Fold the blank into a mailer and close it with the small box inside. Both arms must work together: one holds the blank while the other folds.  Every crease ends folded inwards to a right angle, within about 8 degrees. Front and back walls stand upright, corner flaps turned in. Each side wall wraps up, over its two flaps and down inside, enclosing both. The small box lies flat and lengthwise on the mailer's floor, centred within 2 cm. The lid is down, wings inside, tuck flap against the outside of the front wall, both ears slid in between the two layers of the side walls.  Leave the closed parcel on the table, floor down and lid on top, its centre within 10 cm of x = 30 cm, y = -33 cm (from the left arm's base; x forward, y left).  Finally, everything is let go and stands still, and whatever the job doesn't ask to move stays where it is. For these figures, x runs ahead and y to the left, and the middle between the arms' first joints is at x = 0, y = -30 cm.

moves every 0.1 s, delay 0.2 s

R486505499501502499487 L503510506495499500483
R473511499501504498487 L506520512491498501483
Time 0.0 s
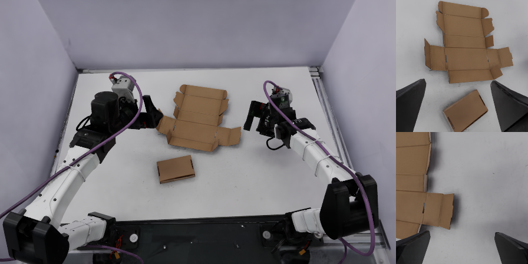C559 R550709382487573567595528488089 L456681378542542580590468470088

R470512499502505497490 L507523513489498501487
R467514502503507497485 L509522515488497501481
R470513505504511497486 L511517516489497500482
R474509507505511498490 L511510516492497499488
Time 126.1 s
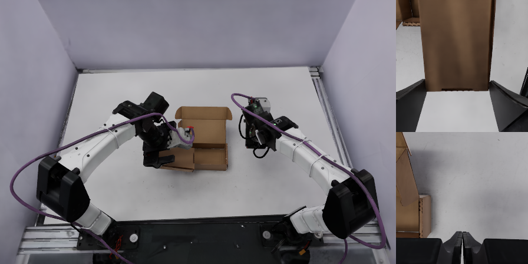C559 R543712366500585553600501498000 L464707353534594499499499400083

R502499501
R502499501
hold
hold
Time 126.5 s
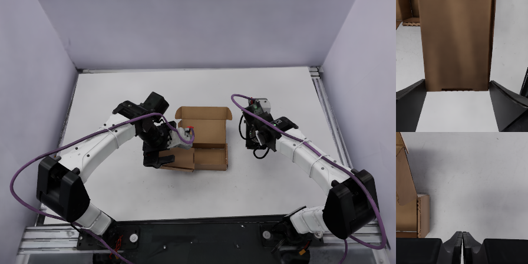C559 R543712366501585553600500498000 L464707353534594499499499400083

hold
hold
hold
L514500504500501500500
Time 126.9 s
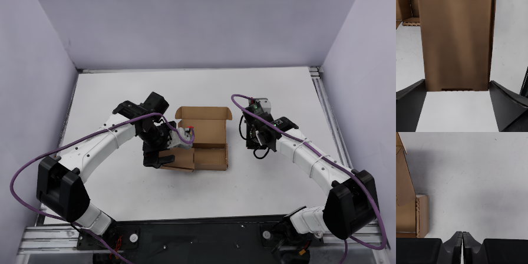C559 R543712366502585553600499498000 L464707352534594499499499400083

L529500508
L535500511
L543501515500502500500
L543503518
L540502518
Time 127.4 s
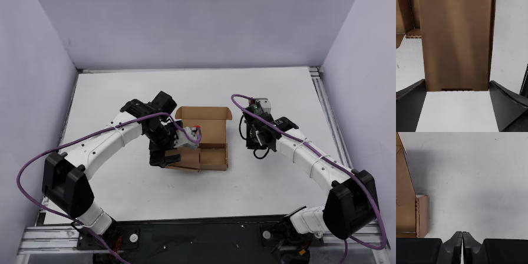C559 R543712366502585553600499498000 L470707353534594497497498400083

L537504519
L531505519
L527504522503499501500
L522505519503500501500
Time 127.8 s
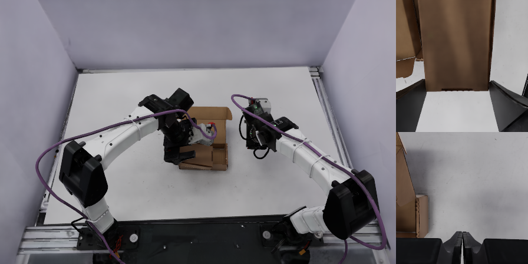C559 R543712366502585553600499498000 L481708356535594495496496400083

L518505518503500501500
L514506516503500502500
L513505516503500502500
L512506515503500502500
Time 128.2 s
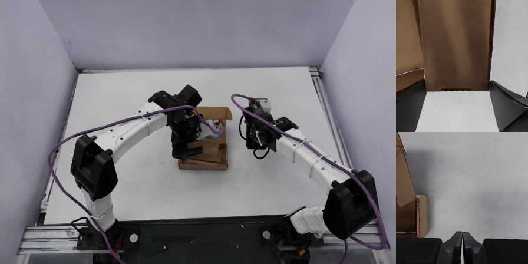C559 R543712366502585553600500498000 L486708360535594495497496400083

L511506514503501502500
L510506514503501502500
L511506514503501502500
L509506512503501502500
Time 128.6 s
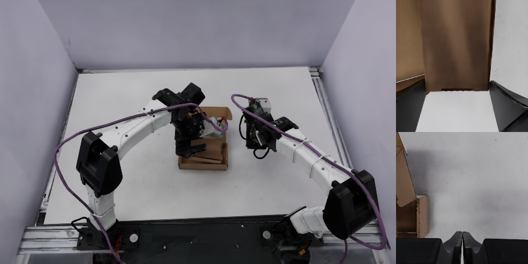C559 R543712366502585553600500498000 L489709362535593496497496400083

L507505509503501502500
L505504507503501502500
L505503507503501502500
L505503507503501502500
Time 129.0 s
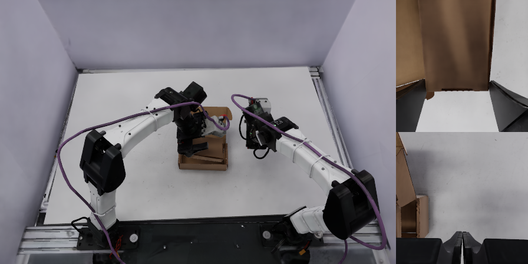C559 R543712366502585553600500498000 L490710364535593496497496400083

L505503507503501502500
L504503506503501502500
L502503505
L501501504
L501500504
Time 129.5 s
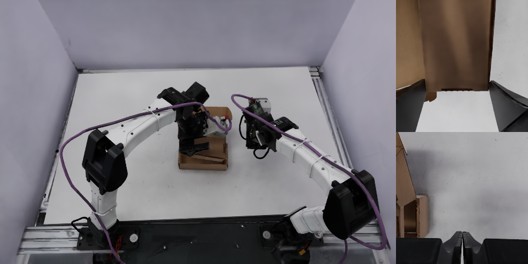C559 R543712366502585553600500498000 L491711365534594497497498400083

L501499503
L501500502
hold
hold
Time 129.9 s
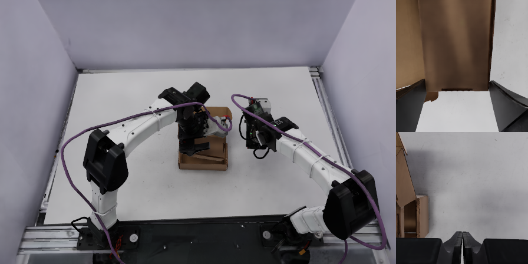C559 R543712366502585553600500498000 L491711365533594498497499400083

hold
hold
hold
hold
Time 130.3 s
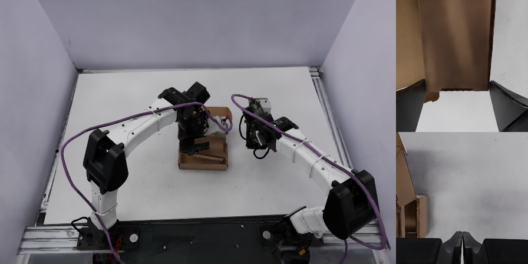C559 R543712366502585553600500498000 L491711366533594498497500400083

L500507500
L500513500
L499521500
L498528498
L498522498
L499519499
L499518499
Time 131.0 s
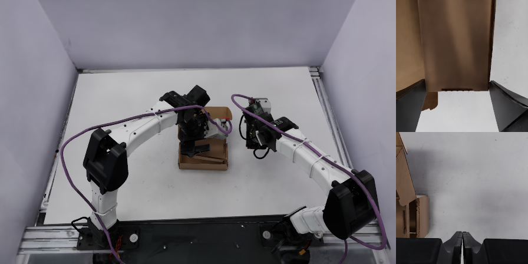C559 R543712366502585553600500498000 L491715366534594499497500400083

L498520498
L497516498
L498514498
L498514498
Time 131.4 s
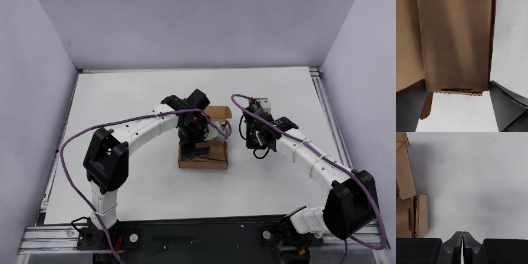C559 R543712366502585553600500498000 L492719366534594499497500400083

L497515498
L497517497
L497517497
L496514497
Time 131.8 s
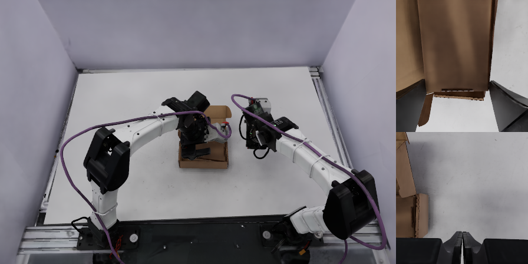C559 R543712366502585553600500498000 L492722366534594500497501400083

L496510497
L497507497
L496507497
L496507496
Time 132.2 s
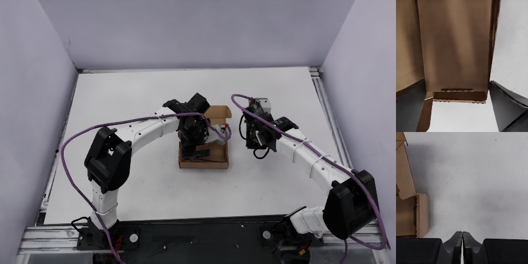C559 R543712366502585553600500498000 L492724366534594499497501400083

L496507496498500501490
L496506496498500501504
L498503498
L499501499
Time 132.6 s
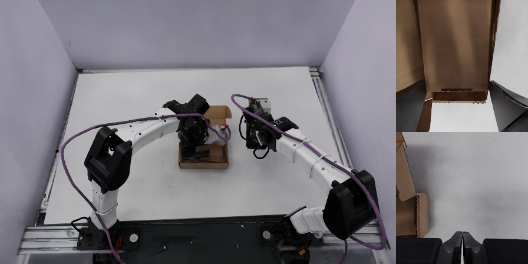C559 R543712366502585553600500498000 L492725366534594499497500400083

hold
hold
L500501499499500500514
L500501499499500500507
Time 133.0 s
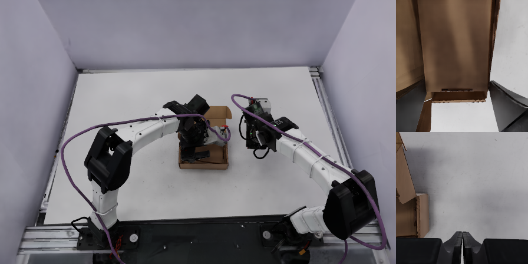C559 R543712366502585553600500498000 L491725366534594498496500400083

L500500499499500500505
hold
hold
hold
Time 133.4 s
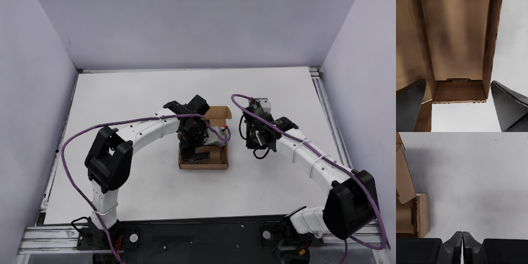C559 R543712366502585553600500498000 L491726366533594498496499400089

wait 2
L501484497
L503470495
L504461496
L503453494
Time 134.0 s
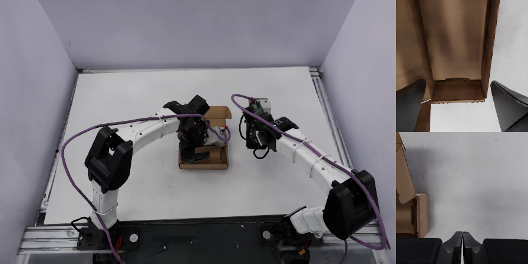C559 R543712366502585553600500498000 L491725365533594497496498400089

L499451488
L497453484
L496450484500498499500
L494447484501496498500
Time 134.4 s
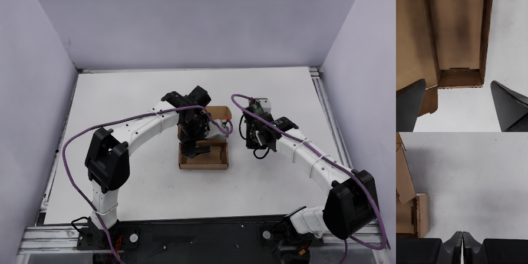C559 R543712366502585553600500498000 L492714365533594497496499400089

L492454490503490495500
L491461496505486493500
L489472503506481491491
L488482511506476489490
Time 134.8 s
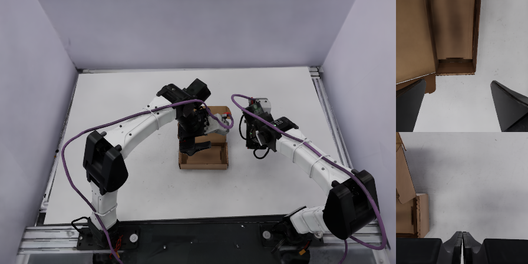C559 R543712366502585553600500498000 L491704363534594498499498400089

L488488518507473488488
L490488524509472486494
L493485526511472486491
L494483528513471485494
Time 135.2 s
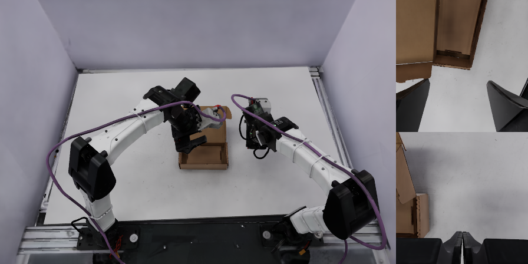C559 R543712366502585553600500498000 L487702363539592506518499402076

L494482529514471485491
L493483530514470486494
L492482532514470486491
L492481533514469486494
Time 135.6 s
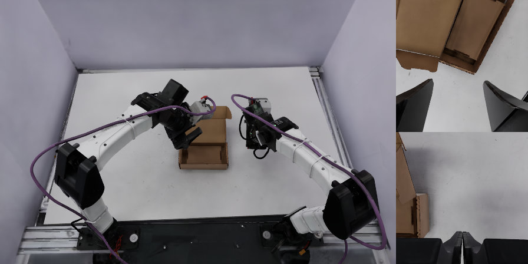C559 R543712366502585553600500498000 L483703367545587520541500409066

L491481533513469485491
L490480533514469485494
L490479533514469485491
L489479532515469485494
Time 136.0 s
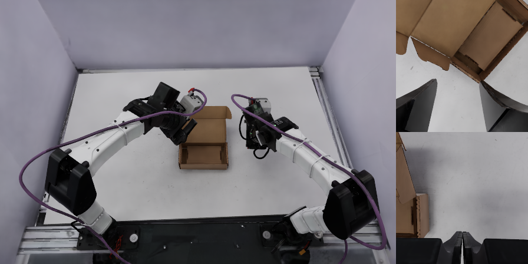C559 R543712366502585553600500498000 L480703372545581536562500422056

R492492512506498502514 L489478531514470486491
R485485523511496504511 L489477531514471486494
R482482528514495505509 L491476528513475488500
R477477535517493506510 L490477527513475488494
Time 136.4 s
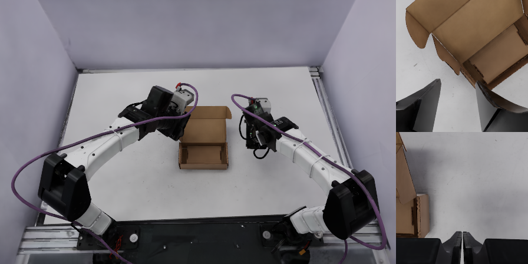C559 R543712367501584554600500498006 L477704377542575551579497439045

R475475537519492506510 L489478525513476489494
R475474537519492506508 L488478524513477489500
R479479529515494505500 L490477521512481491500
R481481525513494504511 L491476520512483492495
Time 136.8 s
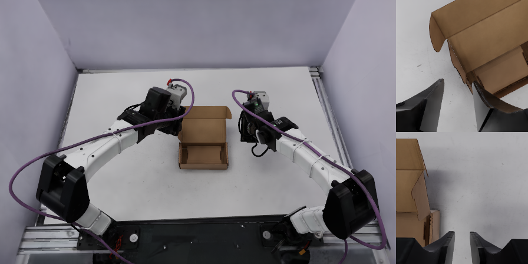C559 R539708375495576565600506501020 L476704381537570561588494454038

R482483522511494503511 L492477519512485492495
R482484521511494503508 L491478517511485493500
R483484520510494503500 L491479516511486493500
R484484518509495503500 L492478515510487494500
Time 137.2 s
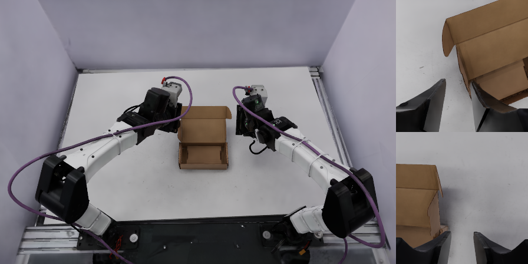C559 R535704381490569572599509505031 L475703384533567567593491463033

R485485516509495502500 L492479514510488494500
R486486515508496502500 L492479514510489495500
R487485515508496502500 L492479513510489495500
R487486514508496502500 L491479513510489495500
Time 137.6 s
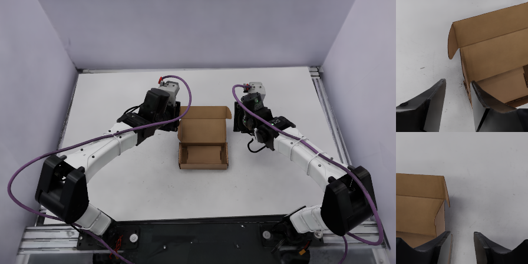C559 R533702384487565575599511508031 L474703385530565569595489469033

R488487512507496502500 L492480512510490495500
R489488510506496501500 L493480511509491496500
R490490508505497501500 L493479511509492496500
R491491507504497500500 L494478510509493496500
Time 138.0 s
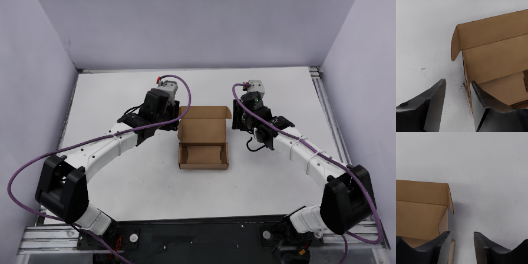C559 R532701386485561577599512510031 L473703386528564571595488473033

R492491506504497500500 L494478510509494496500
R492492506504497500500 L495480509508495497500
R492491505504498501500 L496487507506496498500
R494492504503498501500 L498495504503498499500
